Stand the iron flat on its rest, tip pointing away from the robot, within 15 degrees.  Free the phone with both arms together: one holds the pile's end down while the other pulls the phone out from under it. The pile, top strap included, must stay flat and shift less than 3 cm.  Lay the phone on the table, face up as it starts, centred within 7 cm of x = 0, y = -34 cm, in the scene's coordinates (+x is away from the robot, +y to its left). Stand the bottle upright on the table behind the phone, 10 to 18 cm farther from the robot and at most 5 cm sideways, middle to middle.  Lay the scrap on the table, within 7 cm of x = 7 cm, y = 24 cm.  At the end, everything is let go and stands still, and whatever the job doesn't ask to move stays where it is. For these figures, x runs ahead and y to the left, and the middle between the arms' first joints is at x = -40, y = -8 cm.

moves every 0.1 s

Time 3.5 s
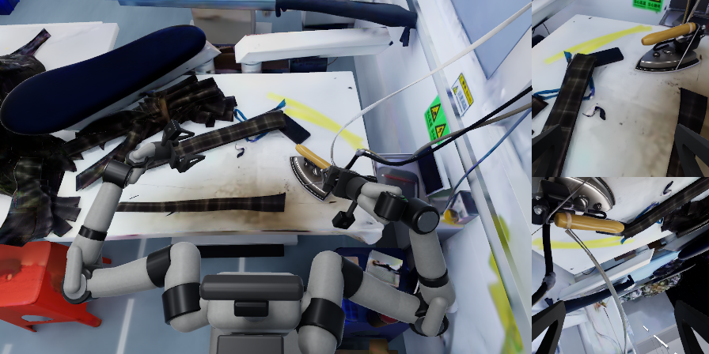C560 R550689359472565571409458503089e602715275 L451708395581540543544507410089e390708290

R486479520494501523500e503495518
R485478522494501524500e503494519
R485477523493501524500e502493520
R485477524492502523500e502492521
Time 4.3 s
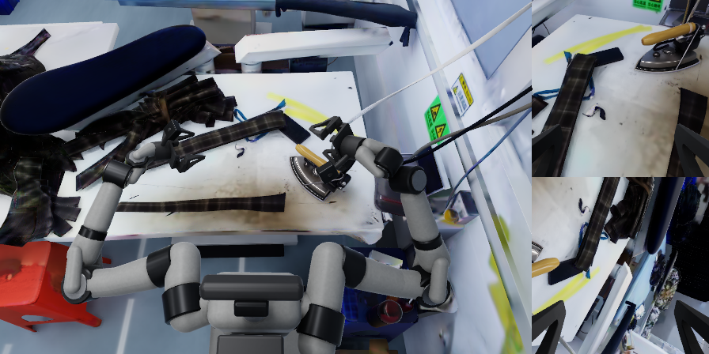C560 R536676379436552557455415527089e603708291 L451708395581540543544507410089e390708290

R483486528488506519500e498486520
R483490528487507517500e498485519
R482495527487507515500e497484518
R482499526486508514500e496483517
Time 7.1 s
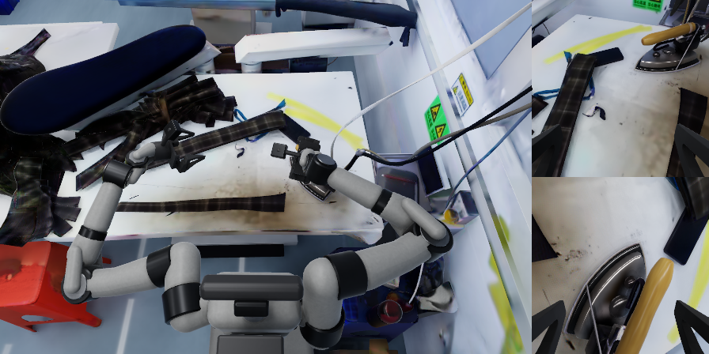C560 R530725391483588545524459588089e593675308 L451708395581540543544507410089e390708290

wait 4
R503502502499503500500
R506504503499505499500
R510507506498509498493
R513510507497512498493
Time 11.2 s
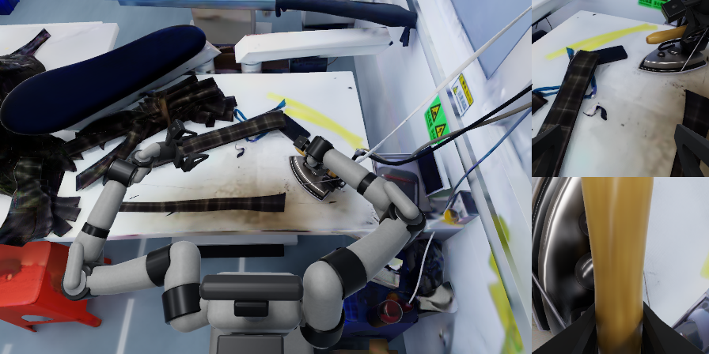C560 R553745401516594531563466569031e583680321 L454711398579540545548505412089e391707292

R482470528504501500490e474479515 L509501511501497500500
R499466529506505499490 L509501513501496500500
R518463532507509498490 L510504517502494500500
R532459535508513497490 L512507518501494500500
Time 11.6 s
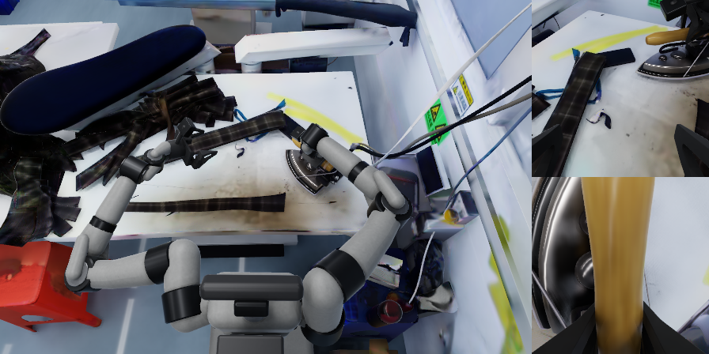C560 R552743406516595527570470565031e576676326 L459714403577540550553505415089e392707297

R542458528509514495490 L511507520501493500500
R541461520508513496490e494478496 L512506521501493500500
R537465514507512497490e495478495 L513505520501493499500
R539468508508512496490 L513506519500493499500
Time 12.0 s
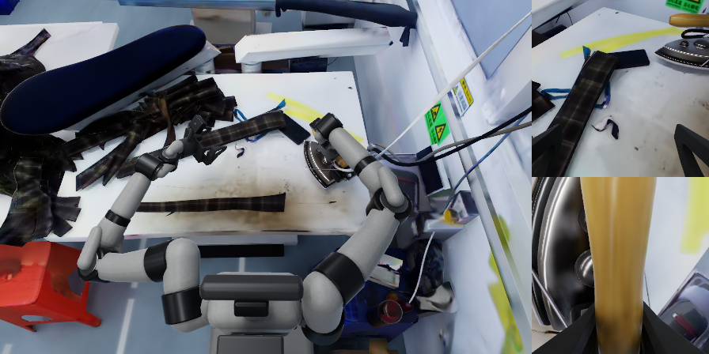C560 R566739409521595523580469552031e575673325 L465718410572540557561504421089e396711303

R541468503508512495490 L512507520500494500500
R543472497507512496490 L512508520500494500500
R530477500506508496490e503484490 L507503513501496499500
R529479500505507496490e500482490 L508504512501496499500
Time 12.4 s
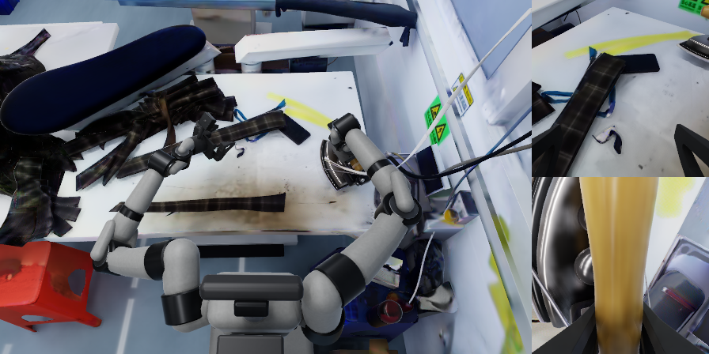C560 R578739403526595519586468540031e579672322 L469721416568539562566504425089e401716309

R532474501506509497490 L509509517500493500500
R538467502509511496490 L514512519499493500500
R533468505508508495490 L509505512500496500500
R538472502507509495490e500482489 L507503513500496500500
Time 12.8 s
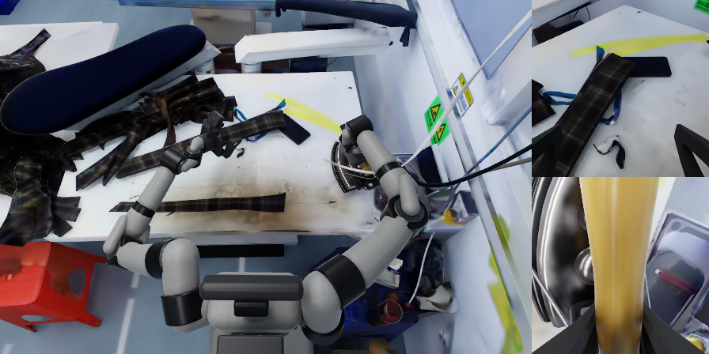C560 R587738400528594517589468531031e581670319 L474725422563540566571503430089e407719314

R538475498506510496490e499481489 L509508517500494500500
R541474495506512496490 L514511519500493499500
R533470503507508494490 L510507511500496499500
R535471502507508494490 L507508512499496500500
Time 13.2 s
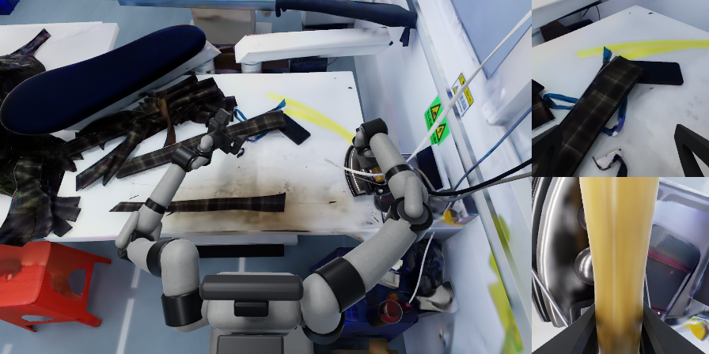C560 R597739395530594513592467520031e582667316 L478728427559539571576502435089e413722319

R537473499507509495490e498484491 L508508517500494500500
R544474495506512496490e497484491 L513510519500493500500
R536472499506509494490 L511507511499497500500
R533471500506508495490 L509506512499496500500
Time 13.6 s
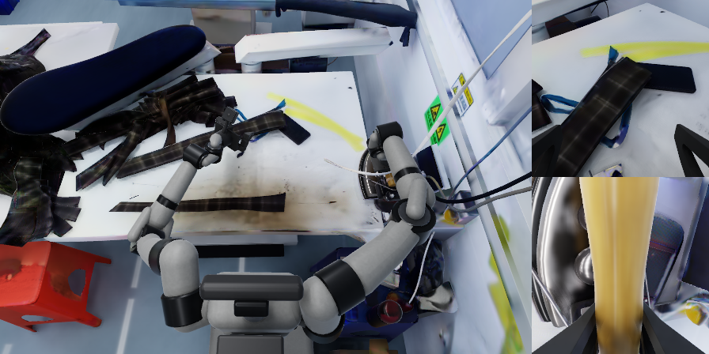C560 R609738390533594510594466509031e582666314 L483732433554540574580502441089e419725323

R534474497505509496490 L509508517500494500500
R542476493505511496490 L513511519500493499500
R536476496505509495490e496489496 L511507510500497499500
R529488497504507495490e495492499 L511505514501496499500
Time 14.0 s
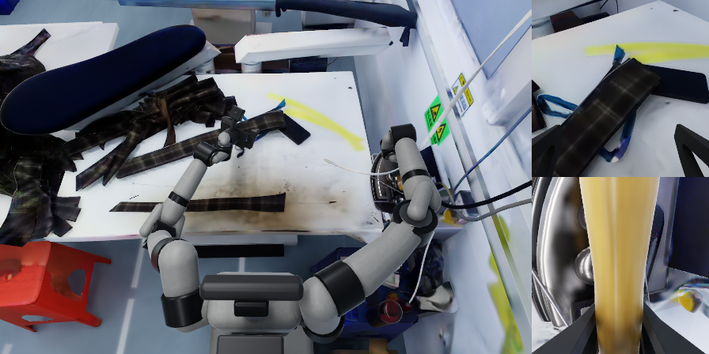C560 R619738385534594506594466498031e582665314 L487736438548541577585501447089e426726327

R519494503504504496490 L511507520501493500500
R511492510506502497490 L512507517500494499500
R508494509505502496490 L514505512500497499500
R509494507504501495490 L507503513501496500500
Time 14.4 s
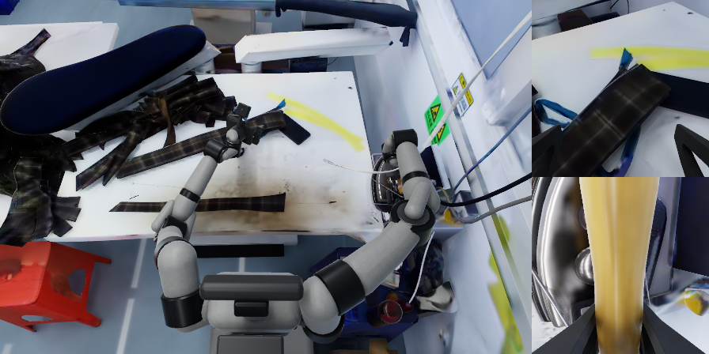C560 R620742385534594506594467495031e582666314 L491739444544541580588500452089e433727330

R511495506503501495490 L506504511501496500500e518505505
R511494505503501496490e494496502 L506502506e514507502
R511496503502501496490e493496502 L505502505500498498500
R511496501502501496490 L500507504
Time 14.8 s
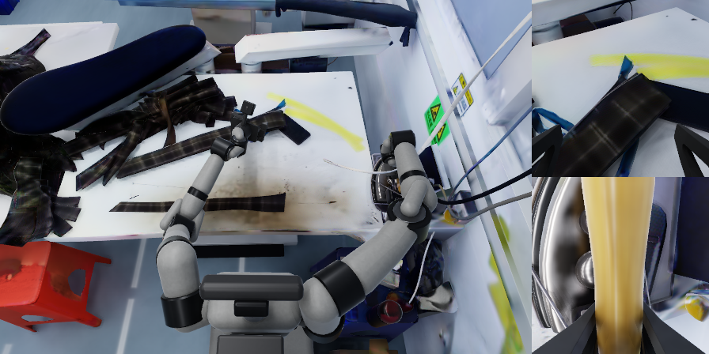C560 R620743387535593508594466495031e581666315 L494738447541540582589501455089e439728332

R511498501501501497490 L499507505
R511497500501501497490 L499503504
R511500499501501497490 L499501503
R510502499501501497490 L498500502e506507498
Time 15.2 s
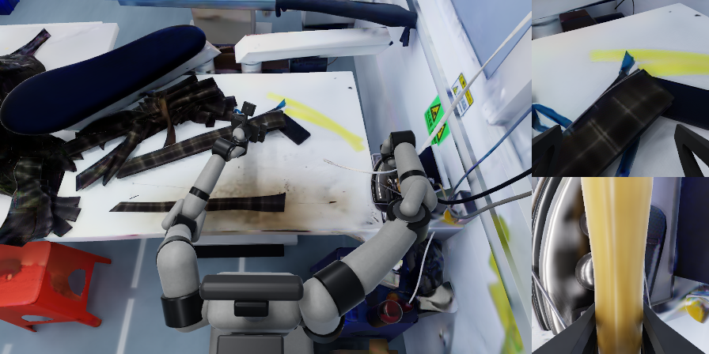C560 R620744387535593509594466494031e580666316 L494740448540541582590501456089e440728332

R510503499501501496490e495500503 L498500501e507508498
R510504499500501497490e494500503 L499503500
R511503499500501497490 L500504499
R511503498
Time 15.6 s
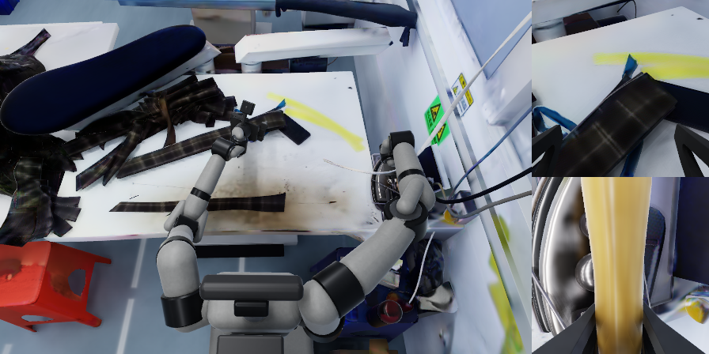C560 R620744388536593510593465494031e579666316 L493740448540540583590501457089e441729332

R511503498
R510504498
R510503498
R510503498
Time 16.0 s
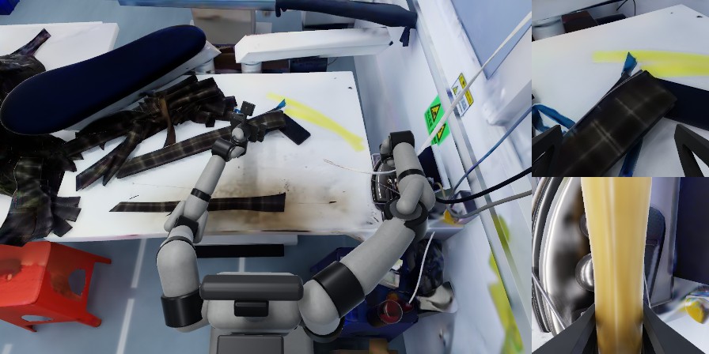C560 R620744388536593510593465494031e579666316 L494740448540540582590500456089e441730332

R510503498
R510503498
R510504498500501498531 L501500501
R510503498500501498531 L501501502
R510503498500501497526 L502503503500499500491
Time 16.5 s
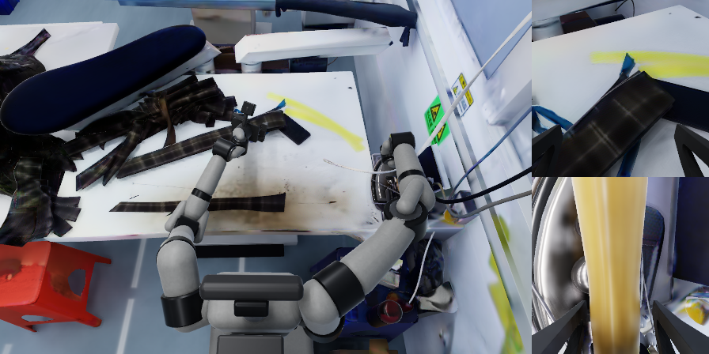C560 R621745388536593510593464493056e579666316 L494741448540540582590500456087e442730332

R507500498500500497507 L501505505500499501491
R502492497 L502504506501499500485
R496484497 L502505507501499500490
R486473501500498501508e492483495 L504504507501500500483
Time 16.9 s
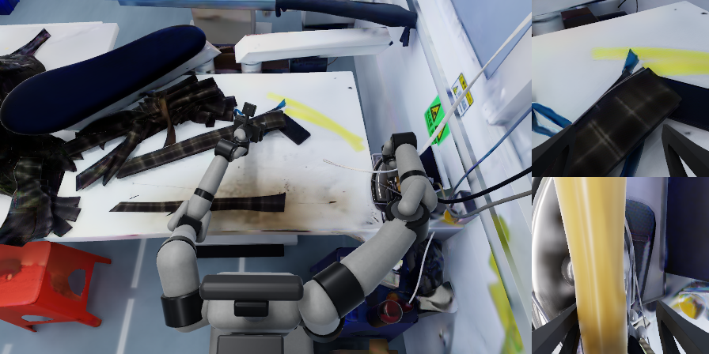C560 R622742386538592509592462493061e579664315 L495744450539541583590500457066e444730332

R479467505501497501508e489479494 L503504507500500500489
R478470508502497501505 L503502506500500500495e509501502
R473480518504494503507 L503501506501500500489e509501501
R469492523504490505506 L503503505500500499489
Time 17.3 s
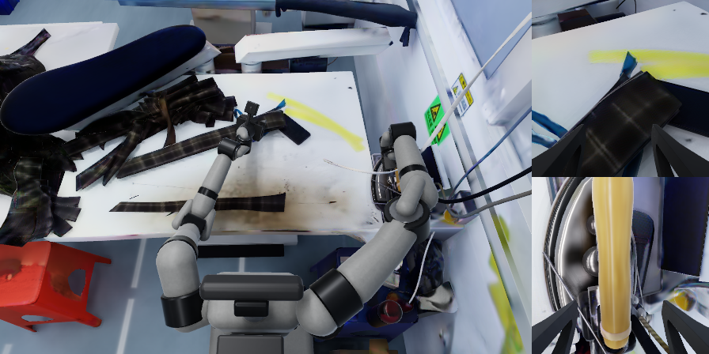C560 R617732388536592513593464494069e577659313 L497744452539540583590501457052e447729333

R465496527504488506500 L502506505500500500494
R474496521504492503500 L500503504
R474494522504492503506 L501501504501500500489
R471496525505490505506 L502502505501500499489
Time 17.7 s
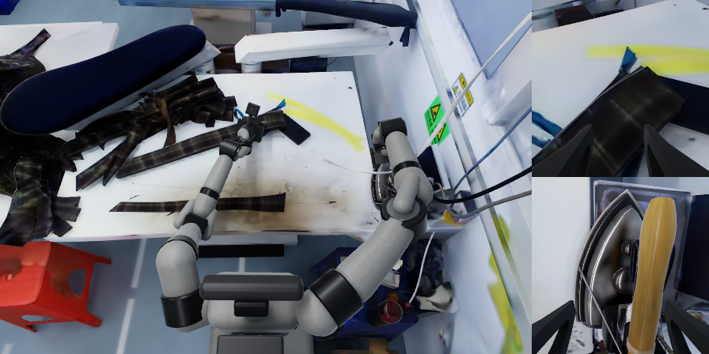C560 R607732397528594521595470505075e575659315 L498748453540541582590501456037e449729334

R464495530506488506500 L502504506500500500494
R474496520504492504500 L500501505
R474496520504492504506 L501499505501499500489
R470496525505490505506 L501500506502499499489
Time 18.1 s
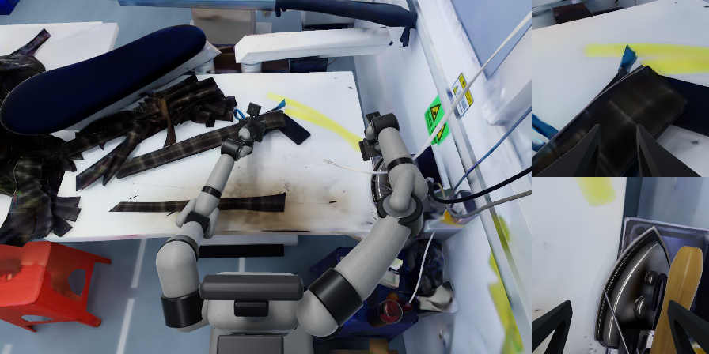C560 R598731405519594530596476514080e573659316 L498750454540541582590500456025e450728335

R464496529506488505500 L502503506501500499494
R473497520504491503500 L500502505
R476500518503492504505 L500500505501499500490
R471501522504491505505 L501499506501499500490
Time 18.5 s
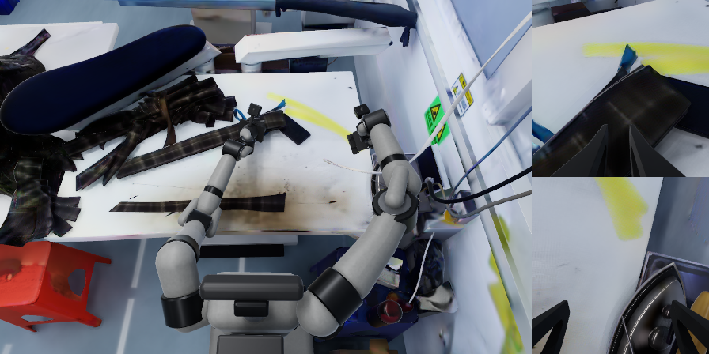C560 R588730414510592537595480525084e571659319 L499752456540541582590500456014e452727335

R465502527505490506500 L502502506501500500494
R474502519503493504500 L500500505
R477504517503494504500 L500500504
R472506520505492505500 L500500505
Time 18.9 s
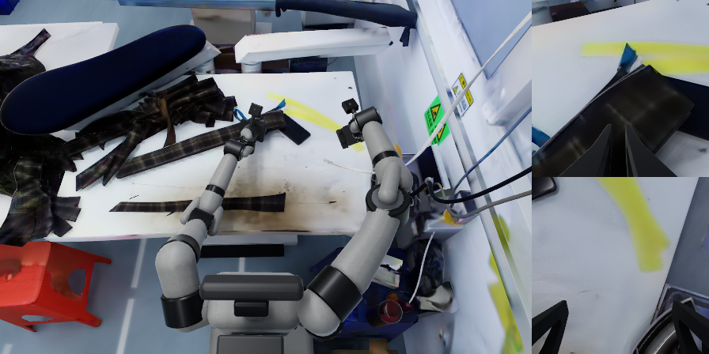C560 R578731422500590543593484533085e569661322 L500753457540541582590500456011e454726336

R467508523505491506500 L501502505
R473507515503493505500 L501500504
R475508515503494505505 L501502503500499500489
R472510518504493506505 L499504503501499500489
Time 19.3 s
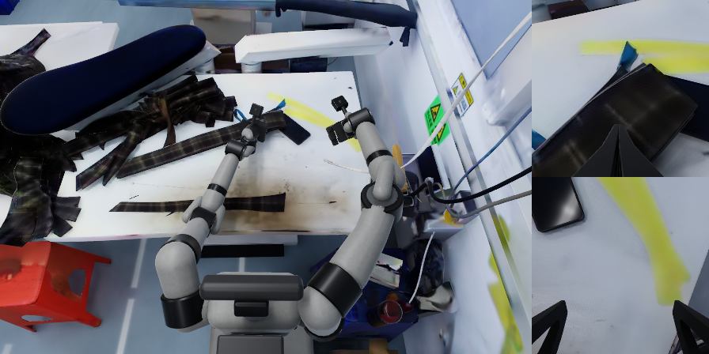C560 R569734429490587548591488541088e567664325 L501755458540541582590500456000e455725337

R467514521504492506500 L499506503
R472511513502494504500 L499505502
R474512512503495504500 L499504501
R472513516504494506500 L499502501
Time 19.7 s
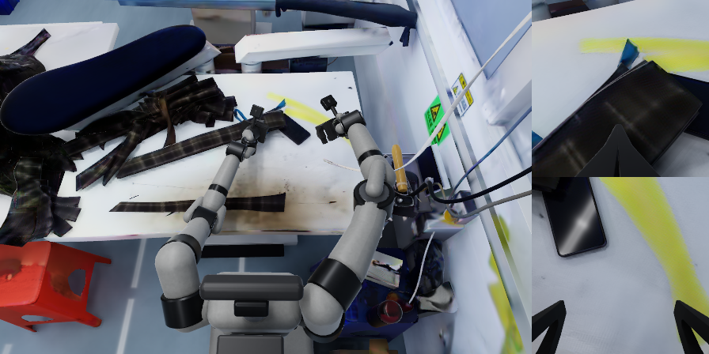C560 R560739435480584551588492547089e564669329 L501756458539541582590501457000e456725337

R469519517504494506500 L499503501
R474515510502495505500e496515509 L498502501
R474514511503495505500e495516509 L499501501
R473516514504495506500 L499502502
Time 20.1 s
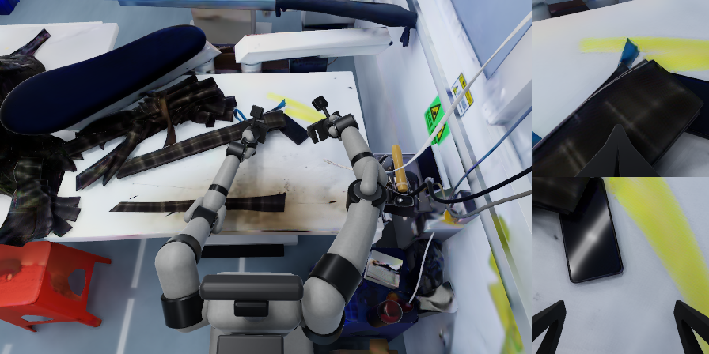C560 R551744441471579554585495552089e562675333 L501757459539540583590501457000e456725337

R468521515503494506500 L499503501
R472517509501495504500 L499502501
R477514507502496504500 L498501501
R482513508503496504500
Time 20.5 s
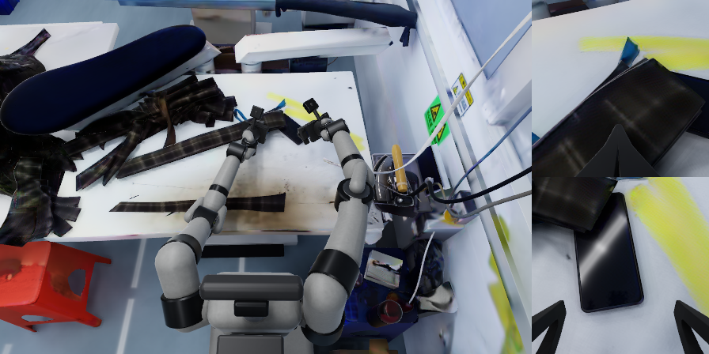C560 R543751445464575555582498557089e557681336 L501758459539540583590501457000e457725337

R485516507501497503500
R484514505500498503500 L498501501
R482509505501497503500
R486505503501497502500
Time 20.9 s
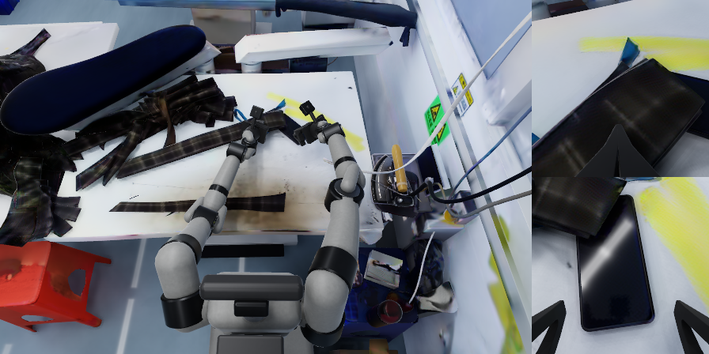C560 R539755447461574555581499559089e552685339 L501758459539540583590501457000e457724337

R493506501
R495506501
R495506501
R494506501e500505501
